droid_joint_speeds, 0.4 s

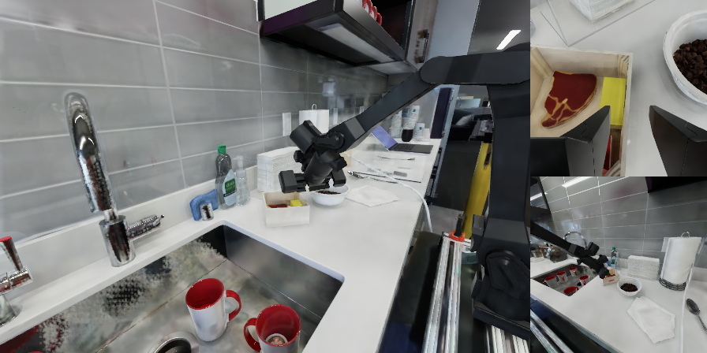R joints -2 99 61 -13 23 26, 430 -82 97, 56 -41 -72, -59 -81 1, 30. Camera 99 451 349, 65 -69 -31, -74 -68 -4

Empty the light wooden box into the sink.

[-0.12, 0.41, 0.13, 0.30, -0.04, -0.06, 0.67]
